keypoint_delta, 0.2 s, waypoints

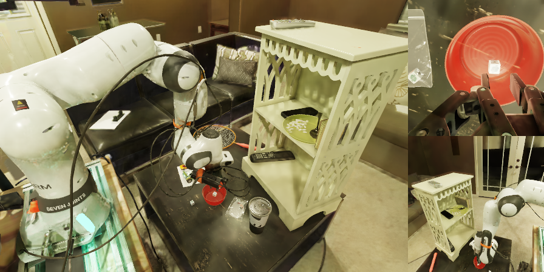R 22 831 723, 4 100 8, -87 0 49, 27. Camera 895, -2 58 81, 100 4 0

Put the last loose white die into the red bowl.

R435474477491501472494500503
